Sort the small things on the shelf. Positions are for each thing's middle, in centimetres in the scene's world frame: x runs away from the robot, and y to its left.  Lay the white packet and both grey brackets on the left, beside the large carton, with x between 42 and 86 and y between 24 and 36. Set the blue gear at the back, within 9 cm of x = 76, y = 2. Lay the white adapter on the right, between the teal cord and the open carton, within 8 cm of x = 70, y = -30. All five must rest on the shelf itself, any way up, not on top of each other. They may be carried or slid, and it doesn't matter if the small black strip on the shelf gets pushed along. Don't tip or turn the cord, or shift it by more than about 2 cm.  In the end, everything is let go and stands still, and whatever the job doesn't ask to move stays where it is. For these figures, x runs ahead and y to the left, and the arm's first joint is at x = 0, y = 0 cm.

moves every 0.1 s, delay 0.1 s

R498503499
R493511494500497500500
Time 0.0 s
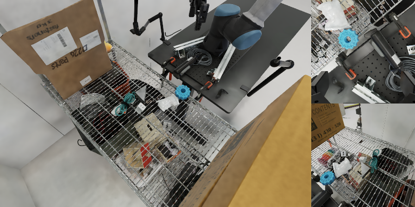C558 R535598403498600499490501599085

R486523488500492500500
R481538482501488499500
R478550479501485499500
R478562476501482499500
R481570474501479499500
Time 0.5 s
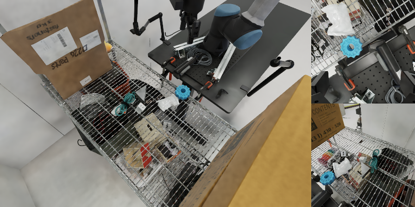C558 R528612396498600499475500597085

R486578474501478499500
R493582476501477499500
R500584480501477499500
R507583483501476499500
R514579487501477498500
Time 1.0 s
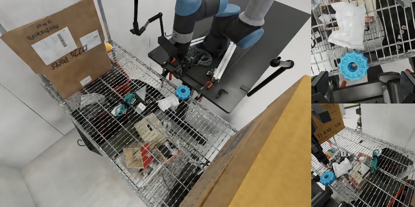C558 R522646385498600499444500583085

R519573492501478498500
R522565496501480498500
R523556499501483499500
R522545501501486499500
R518533502501489499500
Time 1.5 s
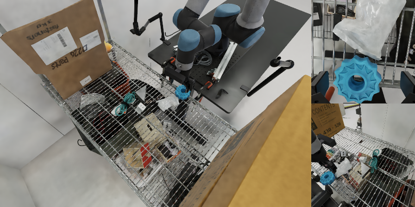C558 R529675382500600500421500561085

R513521503500493499500
R507510502500497500500
R505504502
R503502501
R503502502
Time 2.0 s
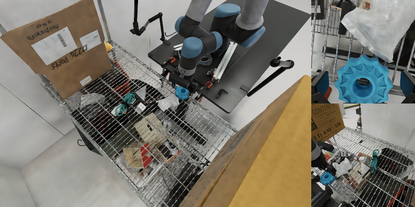C558 R533681382499600500417500555085

R503502502
R502501502
hold
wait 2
R501506500
R501512500500501499500
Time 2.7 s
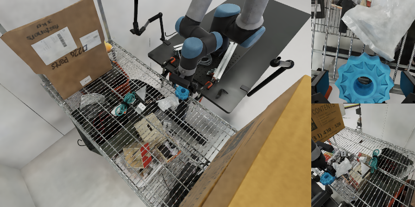C558 R533682382500600500416500555085

R501511501
R500511501
R500513500
R500517500
R500517500
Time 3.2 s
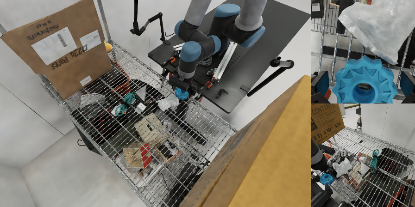C558 R533687382500600500417500556085

R500512501
R500508500
R500502500500501500489
R500501500500501500489
R500500500500500500478
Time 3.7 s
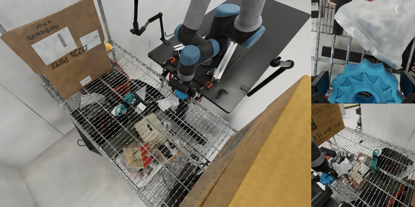C558 R533691383501600500417500556079

R500500500500500500488
R500499500500500500478
R500498500500500500479
R500499500500500500479
R500498500500500500479
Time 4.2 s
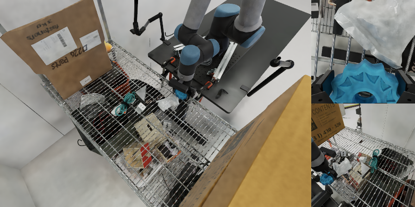C558 R533691383500600500417500556072

R500489500
R500479500
R499468500
R499465499
R498462499
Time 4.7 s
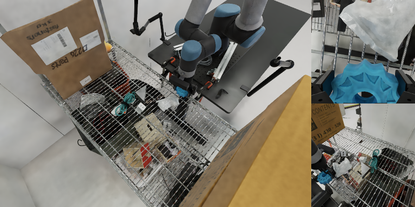C558 R534684383501600500417501556072

R498462499
R498474499
R498487499
R499498499
R499499499
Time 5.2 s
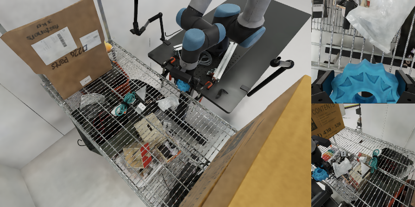C558 R534672383501600500417501556072

R499499499
R499499499
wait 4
R496499497500499500490
R487499489500495500490
R474499477500490500490
R462500465500485500490
R451502455500482500490
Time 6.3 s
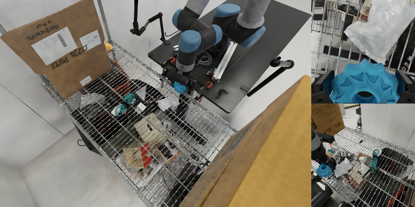C558 R527672377500600500413500550072

R444505447501478500490
R440509442501475500490
R439512438501473500490
R439517437500473499490
R443521438500473499490
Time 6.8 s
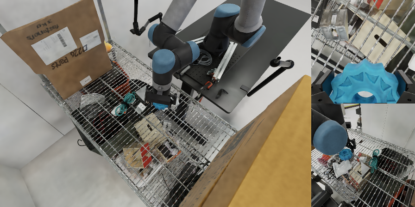C558 R501674353500600500401500516072

R448524441500474499490
R455525446501475500490
R462525453501478500490
R471524462501482500490
R480520472500486499490
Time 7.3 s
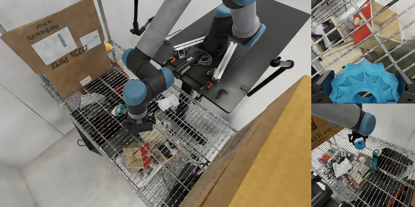C558 R479683328500600500402500478072

R489514483500491499490
R496508493500496499490
R500505499
R501503500
R501503501
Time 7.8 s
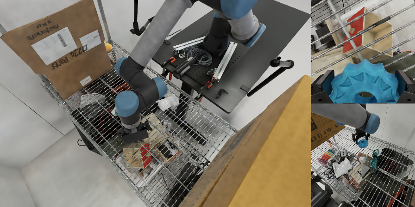C558 R475687322500600500405500469072

R501503501
R502504501
R501503500
R501502500
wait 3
R500501500
R500503500
R500504500
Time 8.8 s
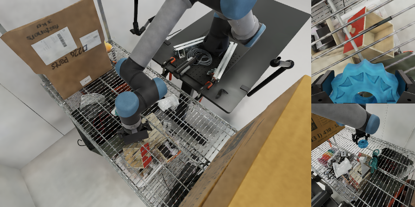C558 R475688322500600500405500469072

R500504500
R500503500
R500503500
R500502501
R500502500
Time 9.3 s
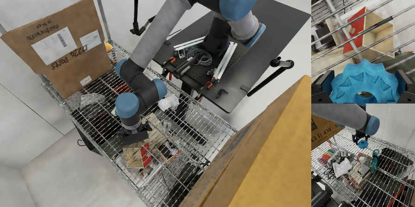C558 R475689322501600500405501469072

R500503500
R500503500
R499503500
R500503500
R500503500
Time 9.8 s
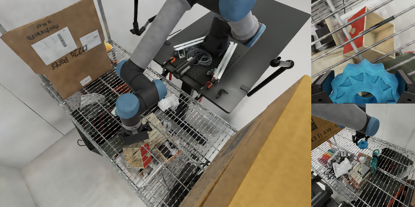C558 R475690322501600500405501469072

R499502500
hold
hold
hold
hold
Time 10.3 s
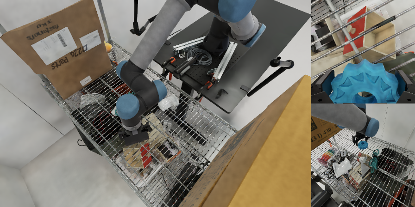C558 R476691322501600500405501469072

R499499500500500501514
R499499500500500501513
R500498500500500500513
R500498500500500500507
R500484500
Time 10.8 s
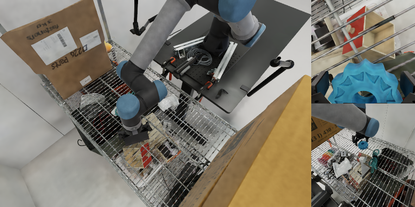C558 R475691322500600500405500469084

R499470500
R500457500500500500469
R499456500500500500469
R499469499500500500471
R499484499500500501486
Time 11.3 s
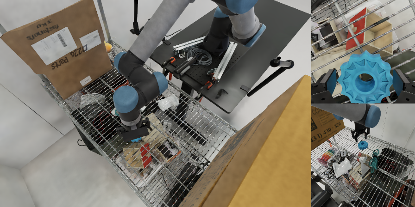C558 R476678322501600501405501469061

R499496499
R500497500
R500497500
R500497500
R500498500
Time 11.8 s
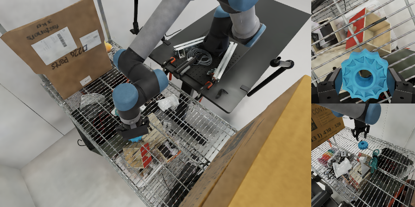C558 R475676322500600501405500469054

hold
hold
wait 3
R498500507500502500500
R494500527500509500500
R490500556500519500500
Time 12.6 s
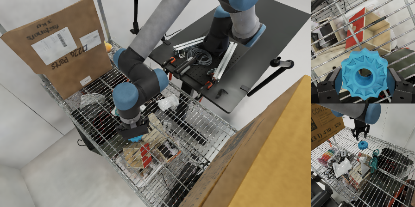C558 R475676323500600501405500470054

R489500583500528500500
R494501600500534500500
R502501606499536500500
R511502603499536500500
R518502591500533500500
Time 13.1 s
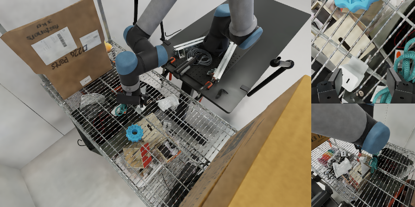C558 R474677362500600500401500515054

R519503572500527500500
R515502546500517500500
R506501521500508500500
R501500506
hold
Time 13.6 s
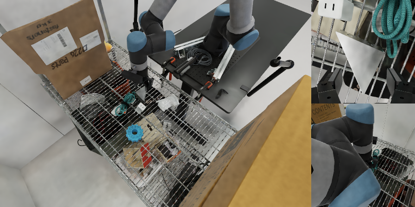C558 R480677386500600500410500544054

hold
hold
R501507500500500500510
R501513500500501500510
R501512500500501500510
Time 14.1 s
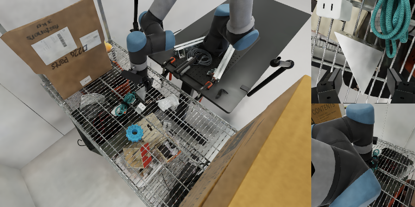C558 R480678386500600500411500545059

R501512500
R501514500
R501514500
R501514500
R501515500
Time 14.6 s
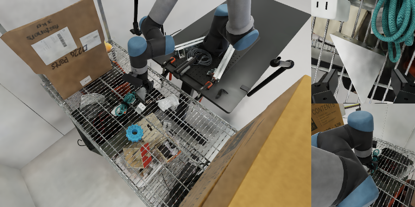C558 R480683386500600500411500545064

R502513501
R502509501
R502504500
R501503500500500500487
R501502500500500500487
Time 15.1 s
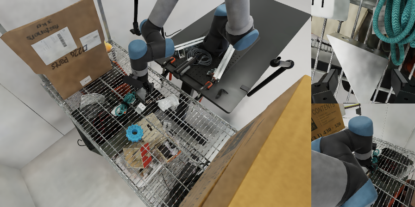C558 R480687386500600500411500545064

R500501500500500500474
R500501500500500499486
R500501500500500499474
R500501500500500500480
R501500500500500500480
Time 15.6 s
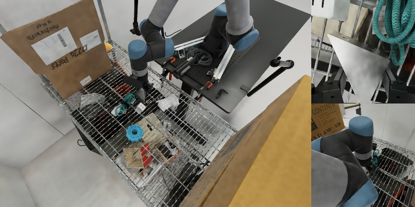C558 R480687386500600500411500546044

R501500500500500500480
R501490500
R500480500
R500457500
R499442500
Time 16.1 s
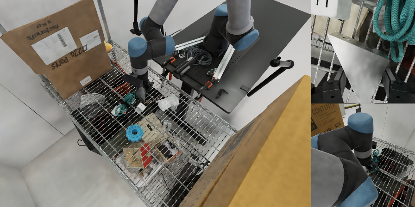C558 R480683386501600500411500546044

R498429499
R498429499
R498453499
R498478499
R499498499
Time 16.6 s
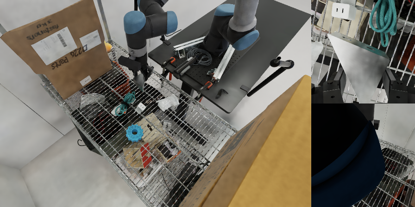C558 R480658386501600500411500546044

R499498499
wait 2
R502501490
R510507463
R524516425
R544526390
R567535369
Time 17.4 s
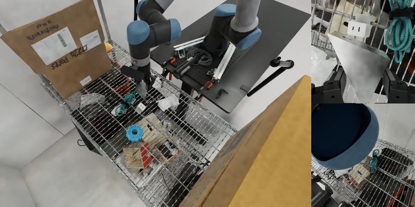C558 R485661370500600500411500546043

R551526411
R564529413
R580533412
R573530421
R572528437
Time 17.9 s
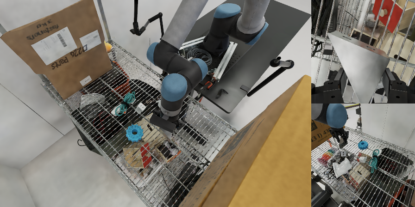C558 R516675324500600500411500545043

R566525451
R569526450
R533513479
R508504494
hold
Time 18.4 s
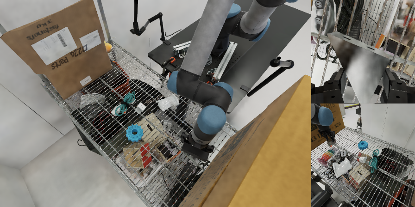C558 R539683306500600500411500545043

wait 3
R500502500
R500503500
R500504500
R500504500
R500503500
R500503501
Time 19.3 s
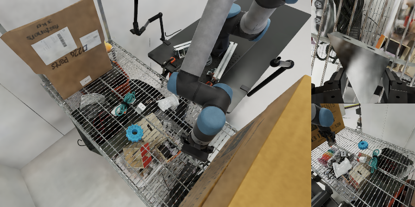C558 R539684306500600500411500546043

R500502501
R500503501
R501504501
R500504501
R501504501
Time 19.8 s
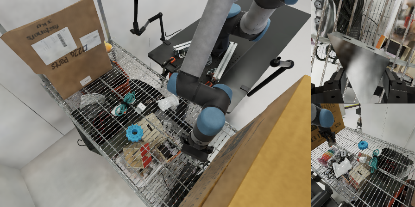C558 R539685306500600500411500546043

R500504501
R500504501
R500504501
R500503501
R500502501
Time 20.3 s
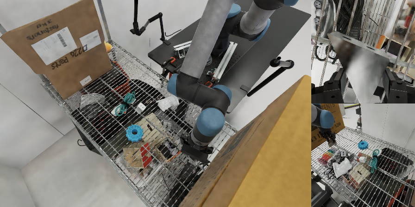C558 R539686306500600500411500546043

hold
hold
hold
R500500501500499500521
R500500501500499500521
R500499501500499500521
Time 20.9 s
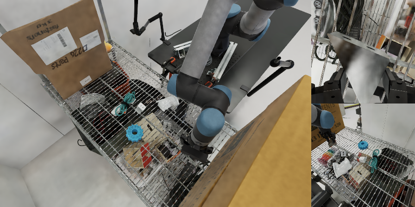C558 R539687306500600500411500545047

R500498500500500500513
R500484500
R500470500
R499465499
R499471499
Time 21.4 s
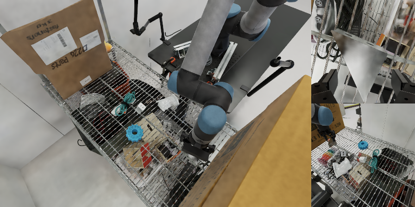C558 R540681306500600501411500545064

R499484499
R499491499
R499497498
R499497498
R499498499
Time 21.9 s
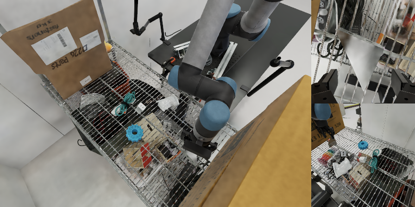C558 R539676306500600500411500545064

hold
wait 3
R480501512501502503500
R431503545504505510500
R377505592508510517500
R404504577507508514500
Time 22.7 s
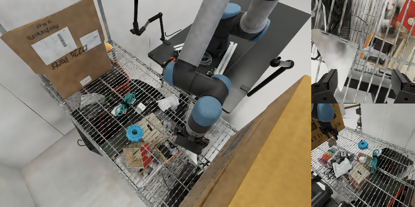C558 R525676315493600503413492548064

R404501596509510514500
R417498601511509514500
R428498590509508511500
R463498555506505507500
R489500519502502502500
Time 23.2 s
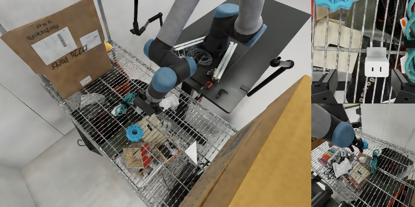C558 R486676355474595519424468556064

R491501516502502502500
hold
hold
R501501501
R501502501
R501501501
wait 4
R499506501500498500500
R497512503
R496512503500497499500
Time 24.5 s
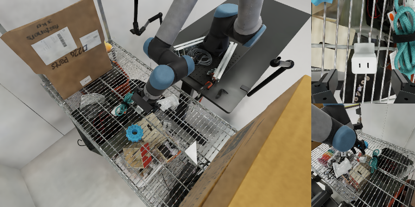C558 R483677360472594521425465556064

R496512503
R496513503
R497512502
R497513502
R497514502
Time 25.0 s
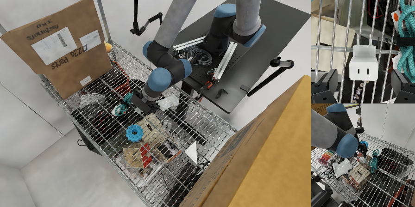C558 R482682361473594520424466555064

R497513503
R497512503
R496514503
R497513502
R498509501
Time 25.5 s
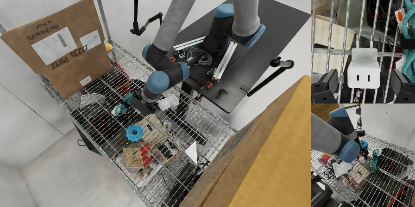C558 R480687362473594520424466555064

R499504500
R499503500500500500481
R499501500500500500481
R500500500500500500468
R500500499500500500483
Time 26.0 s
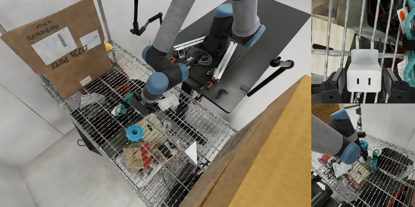C558 R480689363473594520424466555046

R500500499500500500472
R499499499500500500480
R500499500500500500480
R500499499500500500480
R500489499
R499479499
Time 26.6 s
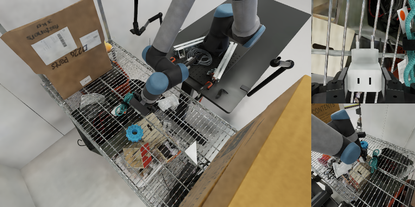C558 R480689363473594521424466555036

R500456500
R499441500
R499429499
R498429499
R499454499
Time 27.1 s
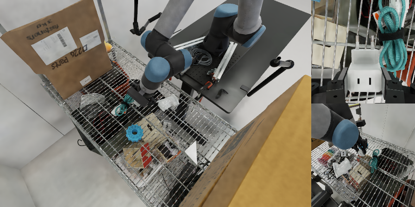C558 R480668363473594521424466555036

R499478499
R500498499
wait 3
R483504504
R443519517500503500490
R395539539500506500490
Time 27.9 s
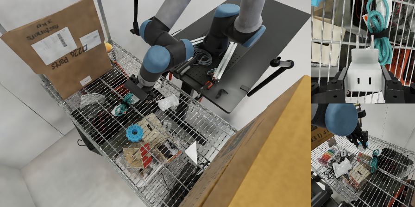C558 R476660363473594521424466555036

R367555563500508500490
R410539548500505500490
R426537550500504500490
R451527538500503500490
R457524534
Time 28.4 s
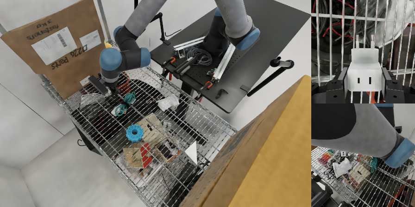C558 R435677384474594523429466561036

R489508510
R499502501
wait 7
R500503500
R500506500
R500508500
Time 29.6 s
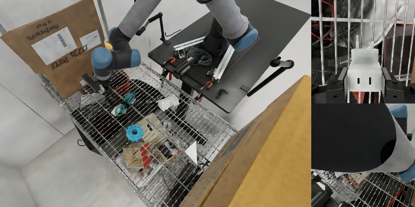C558 R428682389475594523430466562036

R500507500
R501506500
R501505500
R501505500
R501505500
